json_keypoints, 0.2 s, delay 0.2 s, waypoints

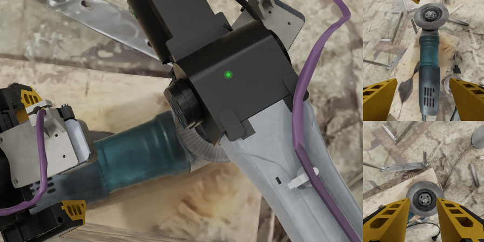R 447 -39 271, 31 -10 -95, -50 -86 -7, 44. L 388 132 243, 34 -56 -75, -92 -38 -13, 93. Camera 168 -1 1091, 29 1 -96, 1 -100 -1
{"right": {"points": [410.5, -27.5, 384.9, 463.6, -11.8, 273.7, 431.4, -66.8, 268.9]}, "left": {"points": [347.2, 199.7, 333.6, 336.7, 110.6, 235.9, 440.1, 153.6, 250.8]}}

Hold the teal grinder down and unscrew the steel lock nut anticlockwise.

{"right": {"points": [407.3, -28.2, 382.5, 459.4, -15.0, 270.7, 427.4, -69.0, 267.1]}, "left": {"points": [347.0, 197.1, 331.8, 334.5, 106.3, 235.9, 438.7, 147.9, 249.6]}}
